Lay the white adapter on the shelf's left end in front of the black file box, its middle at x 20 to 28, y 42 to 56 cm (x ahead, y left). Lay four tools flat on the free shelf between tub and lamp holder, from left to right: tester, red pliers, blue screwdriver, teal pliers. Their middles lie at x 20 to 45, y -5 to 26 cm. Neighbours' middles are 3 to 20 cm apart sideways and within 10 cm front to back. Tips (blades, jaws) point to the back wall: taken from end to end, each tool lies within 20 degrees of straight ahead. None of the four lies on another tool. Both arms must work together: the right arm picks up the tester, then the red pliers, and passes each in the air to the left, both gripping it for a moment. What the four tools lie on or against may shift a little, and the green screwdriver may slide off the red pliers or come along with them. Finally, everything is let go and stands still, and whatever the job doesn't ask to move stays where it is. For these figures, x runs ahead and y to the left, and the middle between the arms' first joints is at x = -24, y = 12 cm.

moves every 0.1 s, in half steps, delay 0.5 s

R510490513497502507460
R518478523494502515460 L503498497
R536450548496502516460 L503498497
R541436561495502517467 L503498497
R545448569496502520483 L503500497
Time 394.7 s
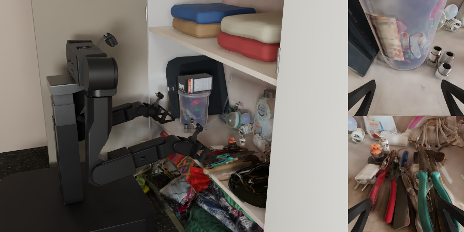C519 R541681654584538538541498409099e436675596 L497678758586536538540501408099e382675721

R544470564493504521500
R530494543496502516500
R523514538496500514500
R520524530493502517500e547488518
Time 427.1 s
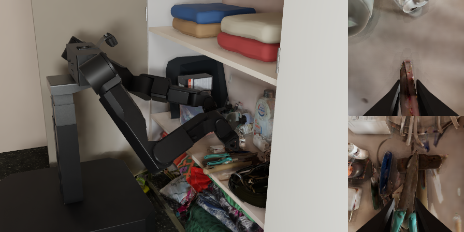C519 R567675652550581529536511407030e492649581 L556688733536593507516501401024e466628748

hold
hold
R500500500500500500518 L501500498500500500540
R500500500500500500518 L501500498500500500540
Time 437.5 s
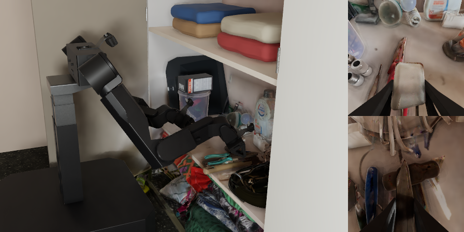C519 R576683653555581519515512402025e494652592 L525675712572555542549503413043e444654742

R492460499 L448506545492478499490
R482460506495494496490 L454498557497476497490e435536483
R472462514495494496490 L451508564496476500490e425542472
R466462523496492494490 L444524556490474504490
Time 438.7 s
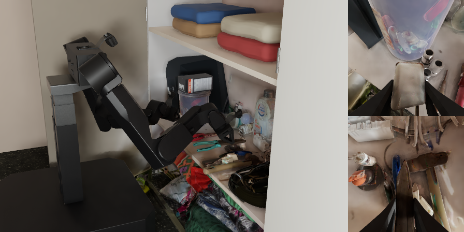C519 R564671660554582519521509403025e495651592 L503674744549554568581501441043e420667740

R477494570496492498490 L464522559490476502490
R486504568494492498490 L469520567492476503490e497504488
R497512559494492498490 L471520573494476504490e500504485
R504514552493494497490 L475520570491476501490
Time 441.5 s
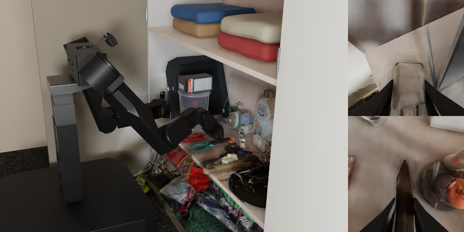C519 R558689704552581526544500410025e499651624 L485691793510565576599500487043e414670736

hold
R500502500500500500514 L502498501500498500517
R500502500500500500511 L500500500500498500517
R500500500500500500510 L500500500500500500515
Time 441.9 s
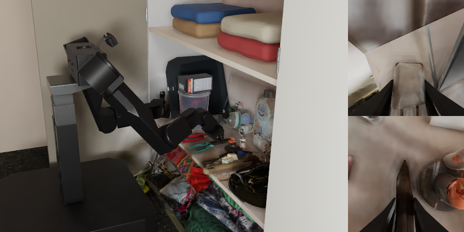C519 R558690704552582525544500410025e499651624 L485691793510565576599500488043e414670736

L497504497
L496504498
L497504497
L497504497
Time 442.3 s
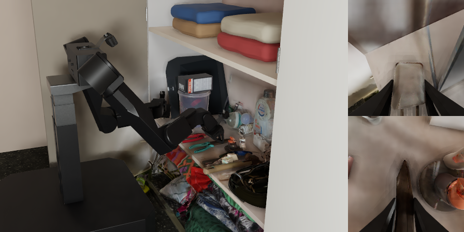C519 R558690704552582525544500410026e499651624 L485691794510565576599500488043e414670737

L499504497
hold
R496486498 L497488492
R493472497 L495476487
R492448492501500498500 L495454476
R493432486499498497500 L493438466
R500424465497502503500 L488440451502504494500
R505418452494506508500 L481444442
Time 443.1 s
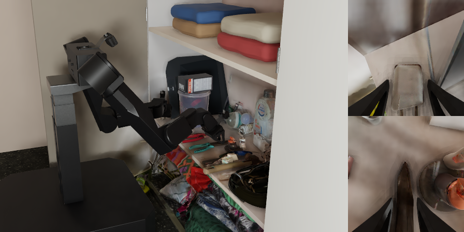C519 R558690704551582525544500410035e499650624 L485691794509565576599500488058e414670737

R517428444493506510500 L485458444e491522435
R525446437493506512500 L493466449498504495500e499524419
R523466447496506509500 L489482460494498493500
R528476444496506509500 L492490483
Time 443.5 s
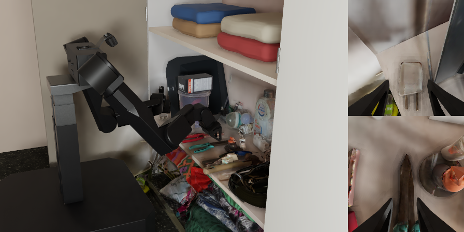C519 R553685701546586523543501410035e500649622 L483682790507565576599501490058e414670736

R528482440496506516500e536450457 L492494499e497506471
R537480438495508513500e540442456 L494498500e501506466
R555480428488508503500 L493502491
R543496440492506508500 L495500491
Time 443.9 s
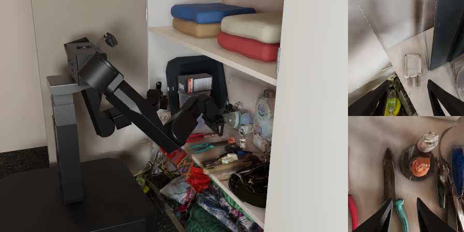C519 R554675690536592515538500408035e506643616 L481674780509564576599500488058e413673727

R535506448494506508500 L493498495
R531500459496508505500e522458474 L496498498
R530498469e524454480 Le502502479
R535498469494500493500 Le505502478
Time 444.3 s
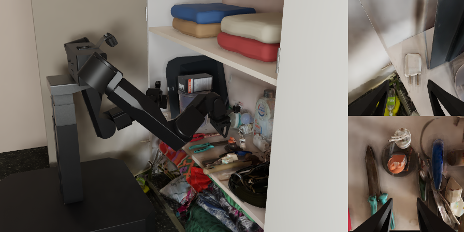C519 R558673680526596512535502406035e511636609 L480674780509564576599500489058e413674723

R527510472 L498502495
R520514474
R515510476e512472488
R513510479e515468491
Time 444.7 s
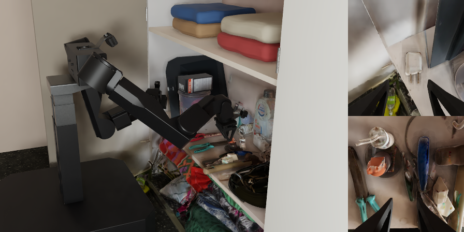C519 R562674674520598510533503406035e513632605 L479673780509564576599499488058e413674722

R521506476493502497500
R517506485
R513512490
R508508492
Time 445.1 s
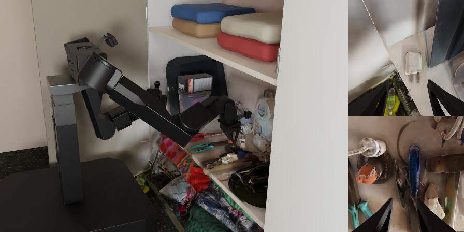C519 R566675672521597509533501406035e515629604 L479673780509564576599499489058e413675720

R504504495e507484499
Re507484499
R508494491
R513490490
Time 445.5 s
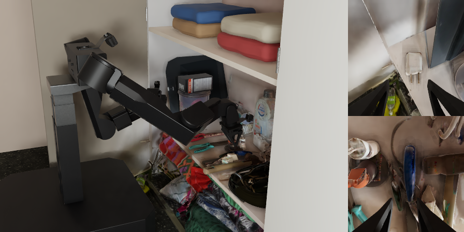C519 R568678669521598508532501405035e516626603 L479673780509564576599499489058e413675720

R511490489
R511492489
R508496492
hold
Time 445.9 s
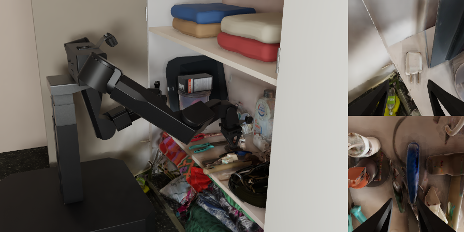C519 R567680670519598508533502406035e517625603 L479673780509565576599499489058e413675719

hold
hold
R503510499
R506520500
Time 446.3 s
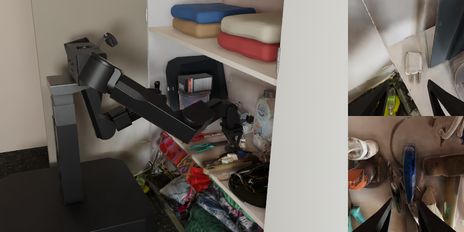C519 R568679669520598508532501405035e517624603 L479673780509565576599499489058e413675719

R506532500498500504500
R502536501
R497534507
R495528513e504496517
R495524513e506494518
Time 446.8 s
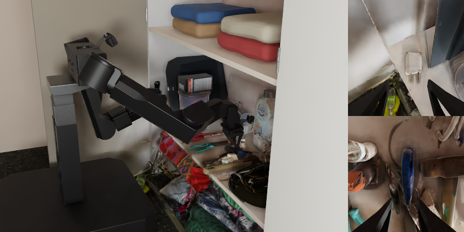C519 R569679669521597508532500405035e517624603 L479673780509565576599499489058e413675719

R500520506
R502510510
R501512513
R499514517
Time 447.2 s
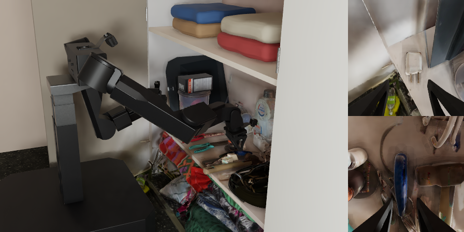C519 R572684667522597507531500405035e517624604 L479673780509565576599499489058e413675719

R496510516
R492504514
R492502514
R492502514
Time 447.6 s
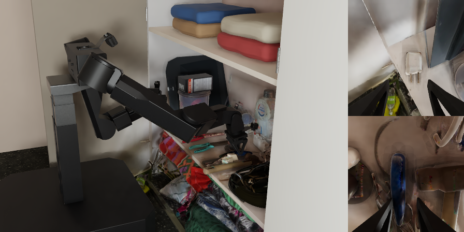C519 R573687666521598506531499405035e517624605 L479673780509565576599499489058e413675719

R492502514
R492502514
R493502510
R497502507
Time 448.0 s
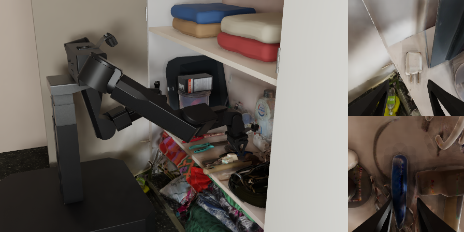C519 R574688667521598505531498405035e517624606 L479673780509565576599499489058e413675719

hold
hold
hold
hold
hold
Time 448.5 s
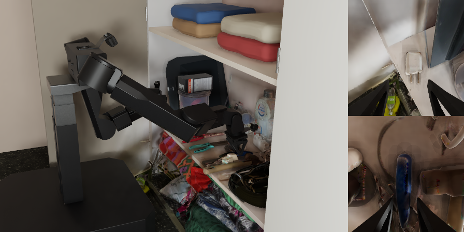C519 R573688668520598506532500405035e517624607 L479673780509565576599499489058e413675719

R500500500500500500464
R500500500499500502464
R498500499499500502479
R500498500500500500479
R500498500500500500479
hold
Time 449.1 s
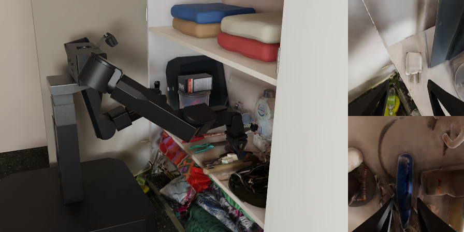C519 R573689668520598507532500405028e517624607 L479673780509565576599499489058e413675719

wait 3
R499484502
R500470500
R498454504502494496490
R495444502502490494490
R484448497502482490490
R472452499504474486490
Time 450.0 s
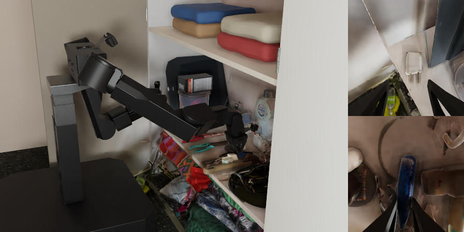C519 R573688668519598506532500405021e517624607 L479673780509565576599499489058e413675719

R461458505504466484490
R456466507506462485490
R457478510504460486490e496482457
R459488509501462487490e499482467
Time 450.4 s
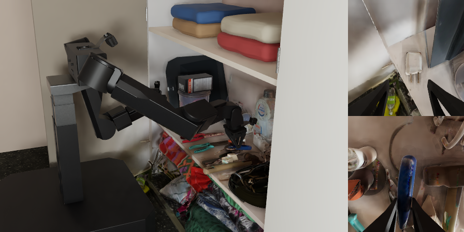C519 R571680670519598509536501407021e518621605 L479673780509565576599499489058e413675719

R460500511495462491490
R474490521498462488490
R481492520497464486490
R481496514497464486490
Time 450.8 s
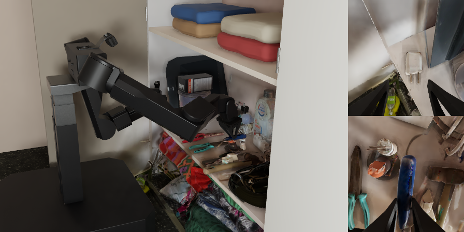C519 R566671672526595518556501417021e518618596 L479673780509565576599499489058e413675719

R481496514497464488490
R481494514497466488490
R482494516497464486490
R480496516497464486490
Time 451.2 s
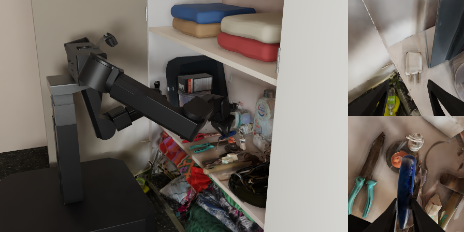C519 R558671677526593525577496436021e518616593 L479673780509565576599499489058e413675719

R481496514497466488490
R480496516497464488490
R482496516497464488490
R481498518497466488490e503496508
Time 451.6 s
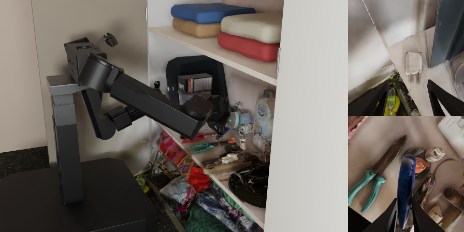C519 R554670682526592531591488459021e519614593 L479673780509565576599499489058e413675719

R484502517496466490490e504498510
R481506525499464493490
R490506524498464490490
R495508517495468491490
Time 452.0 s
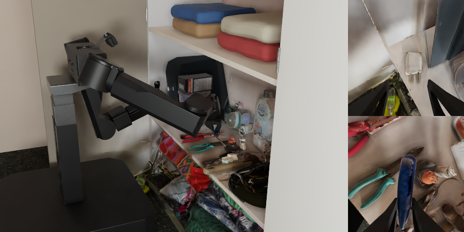C519 R550670686524590536597481482021e520611594 L479673780509565576599499489058e413675719

R495510517495468491490
R493512521495466491490
R493510521493466491490
R494510519493466491490
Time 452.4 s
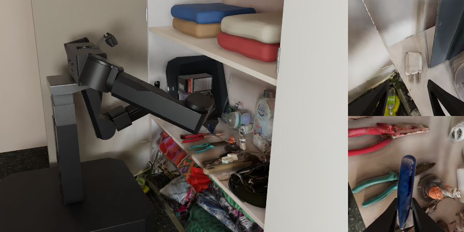C519 R544669691519589541596475510021e521610596 L479673780509565576599499489058e413675719

R494510519494466493490
R494512519494468493490
R496510520495468491490e504496536
R491510520495466491490
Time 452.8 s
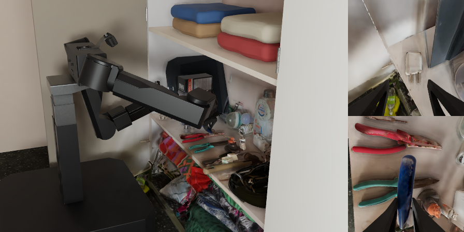C519 R541671696512589544587470539021e523606602 L479673780509565576599499489058e413675719

R491508522496468494490
R492506523495466491490
R497510516493466495490
R495514511489468500490
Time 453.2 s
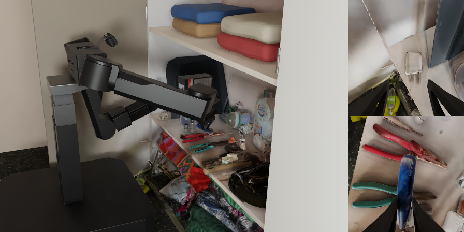C519 R537672700504590543571467562021e524603609 L479673780509565576599499489058e413675719

R505518504485470500490
R507518503484470502490
R511518500483470504490
R512520498483470504490
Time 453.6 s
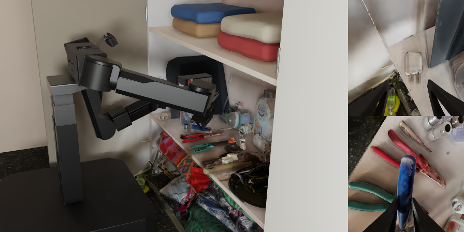C519 R534674704496591541550466579021e525600617 L479673780509565576599499489058e413675719

R512520497481470503490
R512522498482470501490
R513520499482470501490
R512520498484468502490
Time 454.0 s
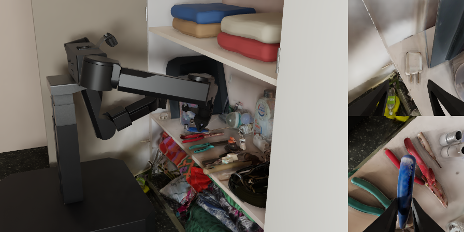C519 R532676706483594531529475592021e524595629 L479673780509565576599499489058e413675719

R516520498485470500490
R515520495482470501490
R517522496485476500490e480534537
R513526499489484500490e485544520
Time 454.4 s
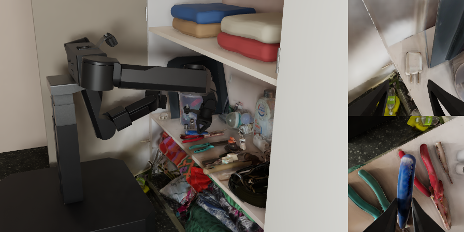C519 R531680706472595515506486599021e521589644 L479673780509565576599499489058e413675719

R494534504499498508490
R494540493
R497528497
R500522494e501528492
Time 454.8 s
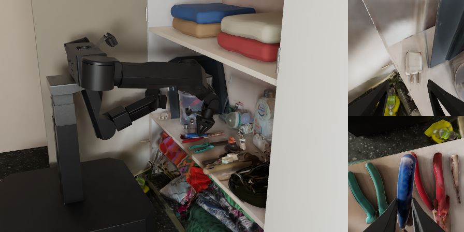C519 R532682706468595496480498598021e515590657 L479673780509565576599499489058e413675719

R499526491e502532490
R487530499502502505490
R497526492
R502516490
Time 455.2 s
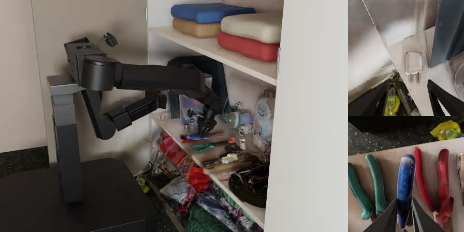C519 R533685707467594493477499597021e513594660 L479673780509565576599499489058e413675719

R501512492
R499512491
R499512491
R499512491
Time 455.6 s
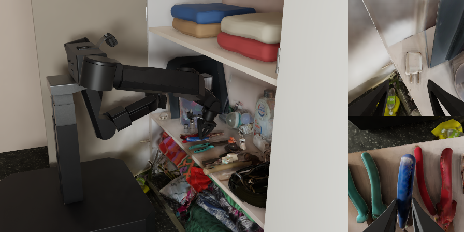C519 R533687707468594492475499597021e513597660 L479673780509565576599499489058e413675719

R498512495
R499508497
R502502496
R503500499
hold
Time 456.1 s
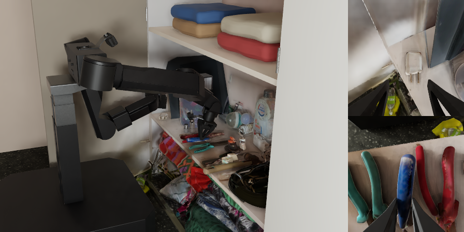C519 R533688707468594492475500597021e513598660 L479673780509565576599499489058e413675719

R500500500500500500514
R500500500500502500512
R500500500500500500510
hold
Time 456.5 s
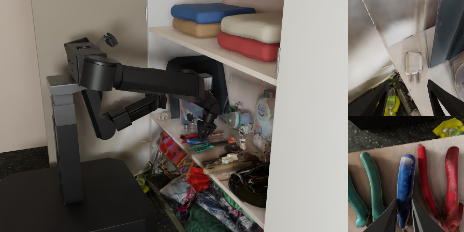C519 R533689706468594492476500597021e513599660 L479673780509565576599499489058e413675719

hold
hold
hold
hold
R500486500
